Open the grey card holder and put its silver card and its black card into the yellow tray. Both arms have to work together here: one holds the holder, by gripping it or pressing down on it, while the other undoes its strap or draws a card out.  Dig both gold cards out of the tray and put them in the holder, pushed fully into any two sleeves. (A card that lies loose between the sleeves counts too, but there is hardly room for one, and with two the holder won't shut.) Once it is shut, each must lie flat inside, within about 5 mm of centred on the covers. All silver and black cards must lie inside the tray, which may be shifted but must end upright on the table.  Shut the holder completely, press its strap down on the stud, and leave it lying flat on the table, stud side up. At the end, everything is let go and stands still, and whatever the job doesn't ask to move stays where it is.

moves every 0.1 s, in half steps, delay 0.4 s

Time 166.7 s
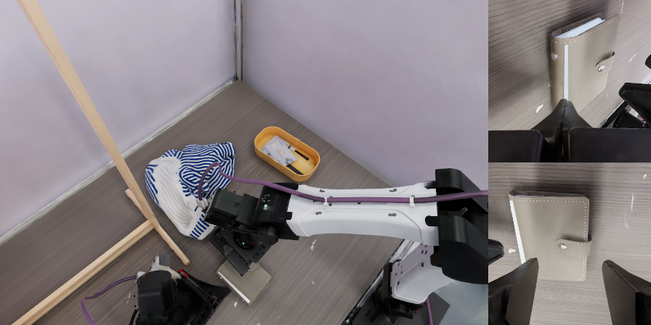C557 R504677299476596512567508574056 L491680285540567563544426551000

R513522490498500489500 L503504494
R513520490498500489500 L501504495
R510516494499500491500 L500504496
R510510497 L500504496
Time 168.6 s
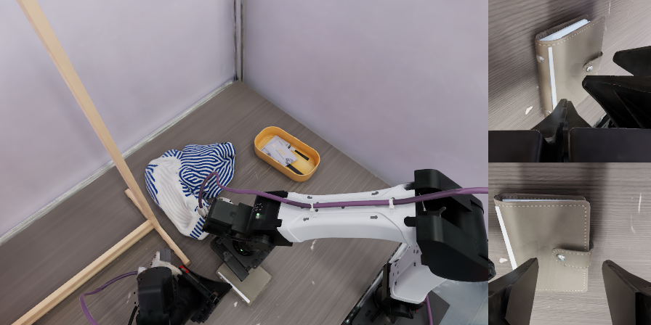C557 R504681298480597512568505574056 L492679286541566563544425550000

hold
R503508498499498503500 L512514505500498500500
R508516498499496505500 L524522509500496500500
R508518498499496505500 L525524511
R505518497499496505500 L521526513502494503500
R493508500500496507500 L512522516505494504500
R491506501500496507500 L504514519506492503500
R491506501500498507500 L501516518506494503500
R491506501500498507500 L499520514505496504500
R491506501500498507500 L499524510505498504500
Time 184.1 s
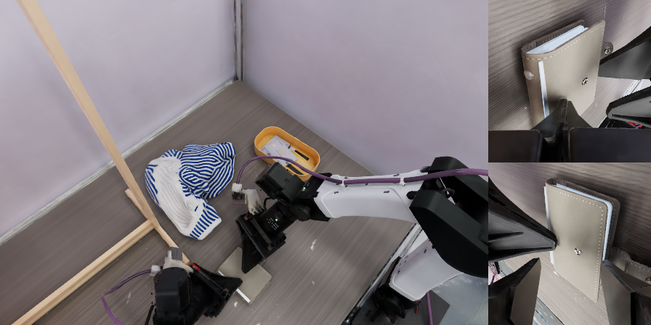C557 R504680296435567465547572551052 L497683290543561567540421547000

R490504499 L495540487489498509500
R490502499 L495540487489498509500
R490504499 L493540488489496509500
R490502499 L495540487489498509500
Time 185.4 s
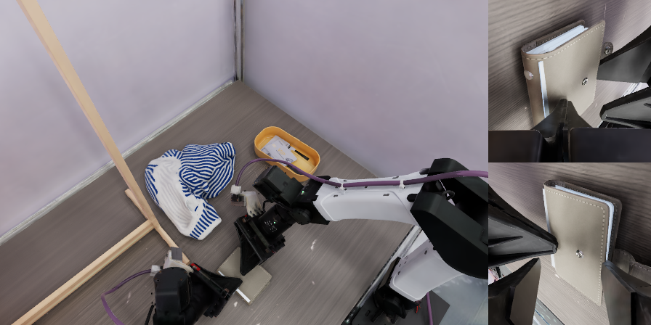C557 R503681296436569467550571550052 L497683290542563566541422548000

R484470505506504503500 L437456444502500508500
R480464505505504501500 L441456446505502504500
R477460500505504501500 L447458445506506503500
R473454497505504501500 L445458433505506501500
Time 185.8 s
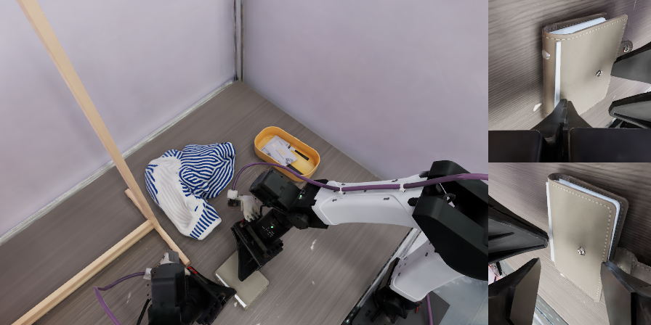C557 R502680292437569465549571551052 L493682283537575555548434558000

R478462501505504501500 L455458450507506500500
R472462491506502499500 L455464450505506504500
R462462483507502496500 L456476444501508506500
R461464481507500496500 L461484444497508506500
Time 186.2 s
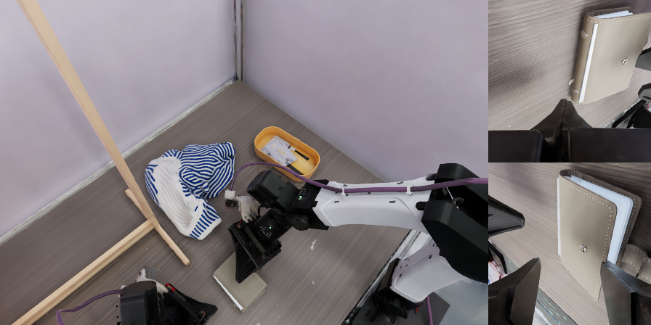C557 R501677291437569464549571551052 L483680274533577554549437560000

R454470473507498492500 L450486437496506509500
R452480472505498485500 L447486436497506511500
R456490477504498484500 L454486441497506511500
R451506468508502482500 L472484459500506507500
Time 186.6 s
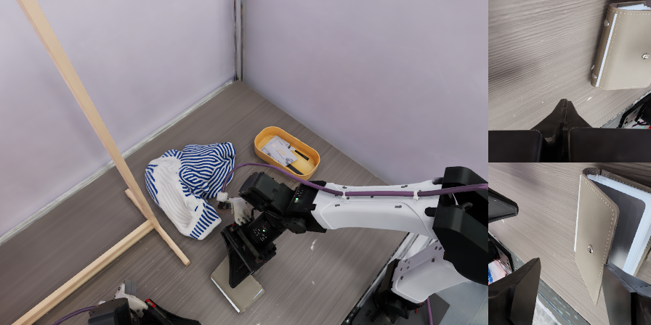C557 R497673287438569463548571552052 L475678266532579553550438561000

R451518463511506482500 L488482479503506505500
R446532459515508482500 L497484490504506502500
R444536463516508484500 L498482497505504501500
R454532485515512489500 L499482498506504503500
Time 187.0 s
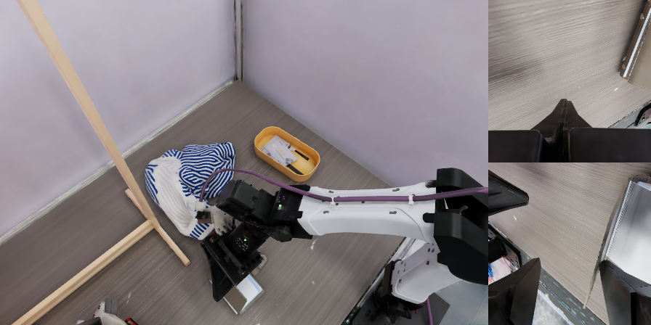C557 R489668280442571460547569555052 L467678257529582549552444564000

R459532501515512494500 L497480499506502503500
R464530509515512498500 L498482501505502501500
R464528509515510498500 L498486501
R466524508513508499500 L498494501
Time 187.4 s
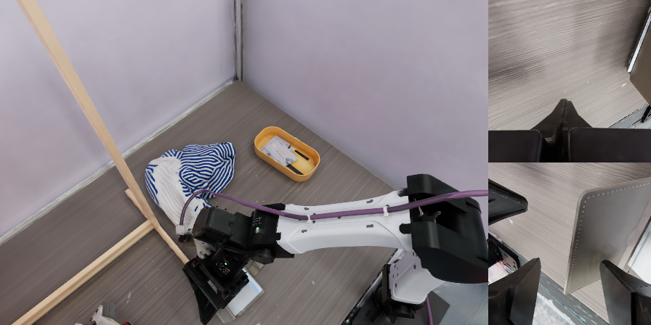C557 R485673270449577461551563558052 L467679256529583548554445564000

R468520512513508502500
R470516515511506503500
R472516516510506506500
R476518514509506504500
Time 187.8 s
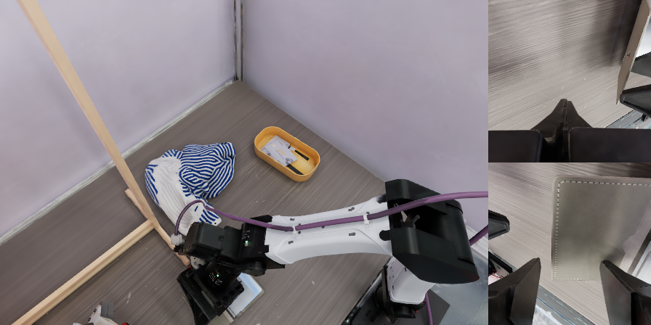C557 R483679268452581465556558559052 L467677256529582549555444562000

R476518511509506504500
R481520511508504502500
R486518512507504500500
R489516513507504500500
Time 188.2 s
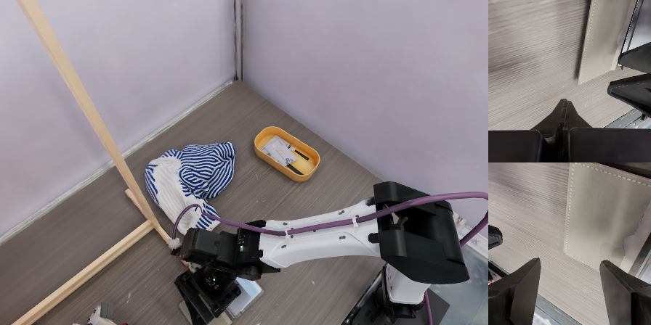C557 R481681268452581467556558560052 L467677256529582549555444562000

R489512513507504500500
R489510513507504500500
R492512514507504500500
R492512514507504500500
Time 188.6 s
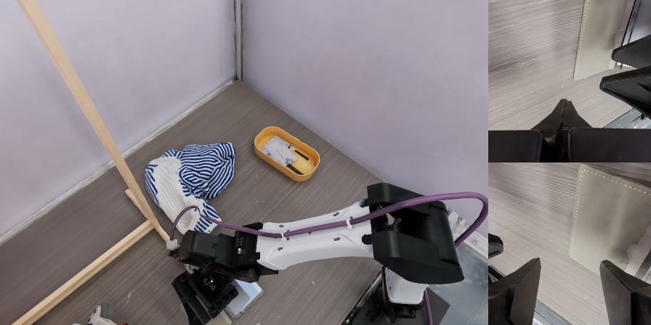C557 R480682268451581467555558560052 L467677256529582549555443562000

R494510513506504499500
R496506509504504500500
R497502506
R496498505
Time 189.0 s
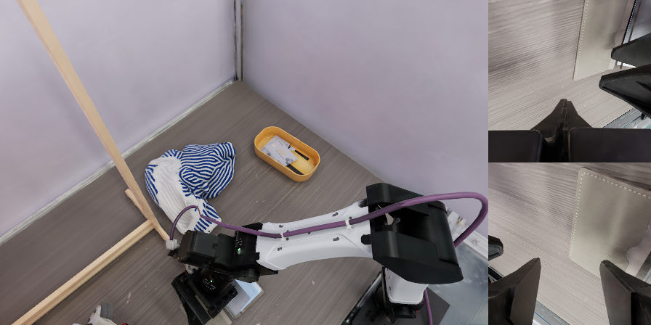C557 R479682268450581468555558560052 L467677256529582549555443562000

R498496501
hold
hold
hold
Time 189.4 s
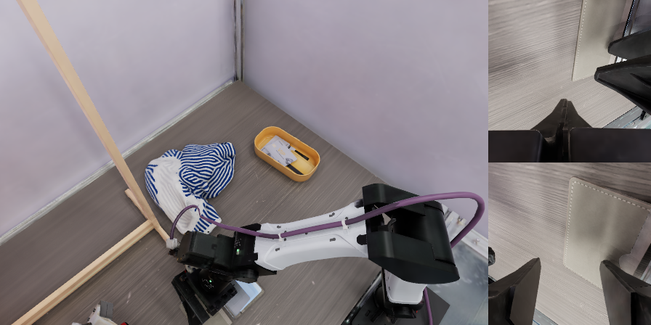C557 R479684269450582470556556561052 L467676256529582550555443561000

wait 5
R488450503496506493506
R478402506491514484506
R517386541504512475515
R570396573517510465511
R636470595537506440525
R662520609550504423518
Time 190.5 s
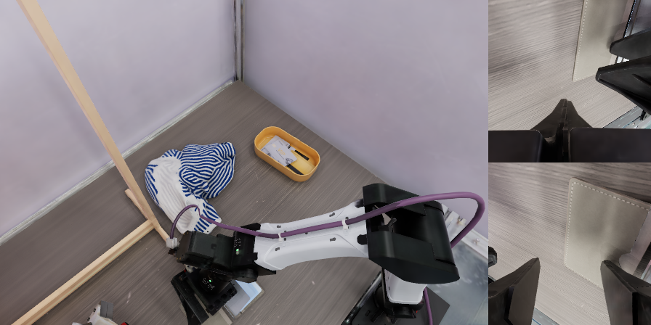C557 R478682270451582471558556559055 L467676256529582549555443562000

R629554580545498435515
R595574553535496448500
R561586530523496464500 L520514539496512505500
R542596517516496472500 L539530579493526508500
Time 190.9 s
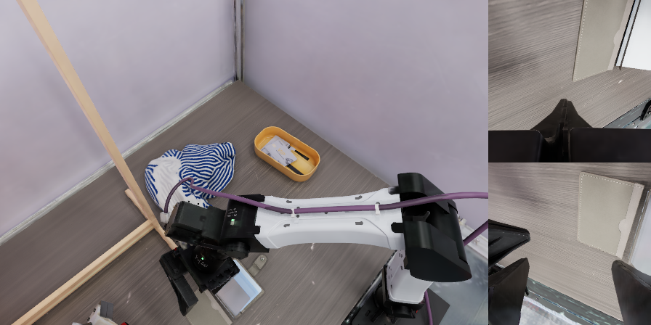C557 R483667281462591483570540559084 L467676256529582549555443562000

R531576510511496480500 L544538583493524508500
R518546508507496489500 L549544557493518508500
R510522506505496493500 L535538521495506507500
R511514503503496494500 L525530523500500507500
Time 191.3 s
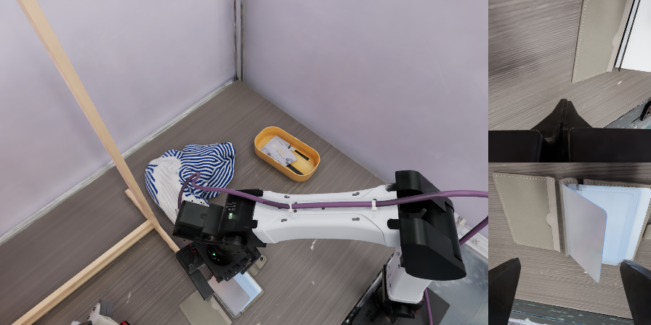C557 R493676286480598495575519563087 L467677261530582548557444560000

R517516502504496491500 L513530523503498505500
R517516502504496491500 L512532516503498505500
R516514500502496492500 L506530510503500505500
R515512498500496493500 L503530505
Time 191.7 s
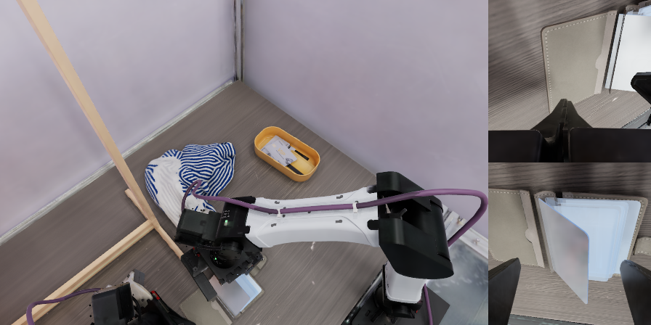C557 R493680287482598496576517563087 L474683268533584542562447557000

R513508499501498495500 L505528497
R511504498 L507526492
R506502499 L507520489
L508518486
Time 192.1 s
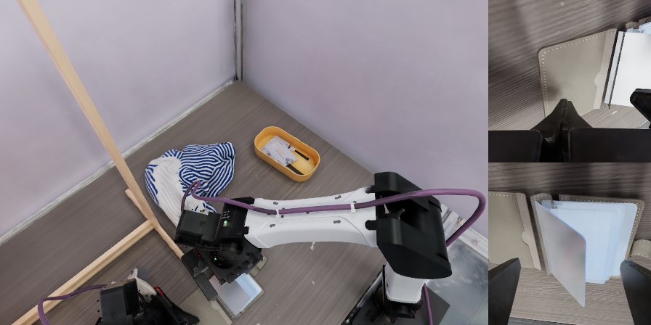C557 R493681287483598497575515564087 L475686271532584544562446557000

L508520486
L508520486
L506516487
L505510493
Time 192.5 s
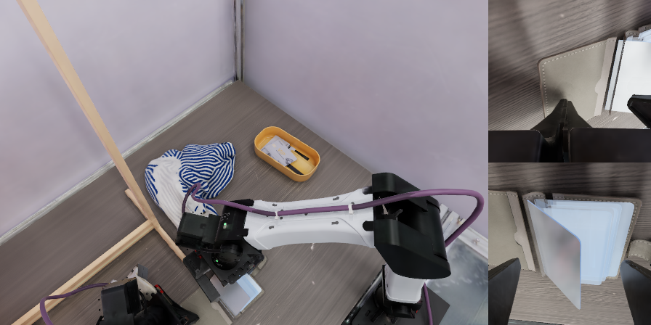C557 R495682287484599498575513565087 L474687272532583545562446556000

L505510493
L505510493
R502506499498498501500 L505512493
R502512499 L505512493
